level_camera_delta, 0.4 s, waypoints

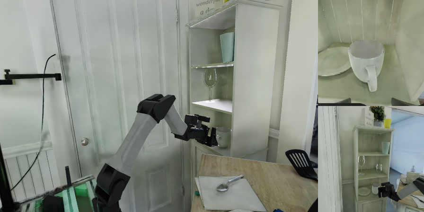R 278 398 841, 84 27 47, 49 -2 -87, 74. Camera 389, -1 20 98, 100 4 0

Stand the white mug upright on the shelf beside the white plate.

R472469488503501498499
